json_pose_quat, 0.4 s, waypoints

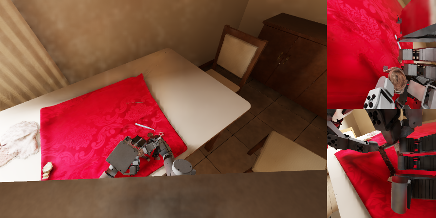R 344 105 67, -13 95 -28, -59 15 79, 7, tips -61 -82 122, -59 -93 117, -35 -108 116, -6 -90 64. L 337 132 72, 27 -18 -95, 94 -19 30, 30, tips -56 88 123, -63 132 123, -33 138 122, -11 105 32. Base. Camera 55 3 769, 62 -1 -78, -3 -100 -2
{"right": {"position": [0.344, 0.105, 0.067], "rotation": [0.137, -0.289, 0.747, 0.582], "gripper": 0.007, "thumb": [-0.061, -0.082, 0.122], "index": [-0.059, -0.093, 0.117], "middle": [-0.035, -0.108, 0.116], "ring": [-0.006, -0.090, 0.064]}, "left": {"position": [0.337, 0.132, 0.072], "rotation": [0.154, 0.769, 0.618, 0.050], "gripper": 0.030, "thumb": [-0.056, 0.088, 0.123], "index": [-0.063, 0.132, 0.123], "middle": [-0.033, 0.138, 0.122], "ring": [-0.011, 0.105, 0.032]}, "base": [0.000, 0.000, 0.000]}

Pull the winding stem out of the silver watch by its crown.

{"right": {"position": [0.341, 0.107, 0.063], "rotation": [0.136, -0.289, 0.748, 0.582], "gripper": 0.010, "index": [-0.059, -0.092, 0.116], "middle": [-0.035, -0.108, 0.115]}, "left": {"position": [0.339, 0.133, 0.074], "rotation": [0.155, 0.769, 0.618, 0.050], "gripper": 0.028, "thumb": [-0.056, 0.088, 0.124], "index": [-0.063, 0.131, 0.123], "middle": [-0.032, 0.137, 0.121]}, "base": [0.000, 0.000, 0.001]}
